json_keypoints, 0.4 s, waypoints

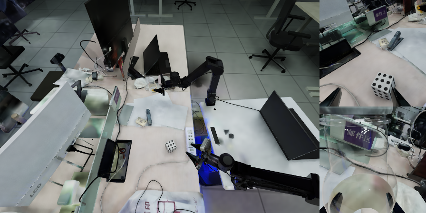R 473 -367 156, 99 -1 -17, 4 -96 28, 54. L 287 138 199, 78 -58 -23, -62 -74 -26, 61. Camera 469 355 945, -4 -56 -83, -100 6 0
{"right": {"points": [354.9, -366.2, 176.2, 471.7, -331.6, 145.7, 474.7, -402.4, 166.7]}, "left": {"points": [192.9, 207.8, 226.7, 261.8, 108.5, 188.8, 312.1, 168.4, 210.1]}}

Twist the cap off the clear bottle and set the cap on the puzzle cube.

{"right": {"points": [313.6, -323.9, 190.4, 422.2, -288.7, 149.9, 432.0, -315.5, 166.4]}, "left": {"points": [252.9, 134.4, 275.6, 280.0, 27.4, 213.8, 347.1, 55.0, 246.8]}}
